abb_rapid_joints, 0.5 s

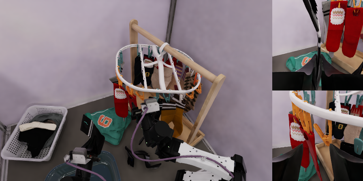R joints 45 55 51 24 50 -14, 312 -201 408, 97 -13 20, -12 -99 -4, 50. L joints -62 65 36 50 -32 8, 261 30 340, 85 -44 30, -48 -88 7, 4. Camera -121 -16 1013, 62 -24 -74, -38 -93 -1
T_ROB_R: MoveAbsJ [44.7,54.6,51.1,24.2,49.8,-14.2], vmax, fine, tool0;
T_ROB_R: g_MoveTo 49.8;
T_ROB_L: MoveAbsJ [-62.2,65.1,36.5,49.6,-32.2,8.0], vmax, fine, tool0;
T_ROB_L: g_MoveTo 4.4;

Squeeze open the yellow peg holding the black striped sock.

T_ROB_R: MoveAbsJ [46.2,54.1,50.8,23.0,48.5,-15.6], vmax, fine, tool0;
T_ROB_R: g_MoveTo 49.6;
T_ROB_L: MoveAbsJ [-58.3,47.0,26.5,39.4,-39.8,13.8], vmax, fine, tool0;
T_ROB_L: g_MoveTo 0.0;
